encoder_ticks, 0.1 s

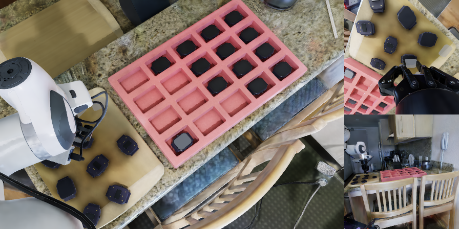R joints 25 10 -3 -112 -1 120 39, 544 218 59, -2 -2 -100, 30 95 -3, 42. Camera 308 -38 848, 35 0 -94, 0 -100 0
2332,2159,2014,779,2035,3412,2491,42

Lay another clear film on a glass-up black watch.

2329,2138,2013,738,2049,3447,2497,30
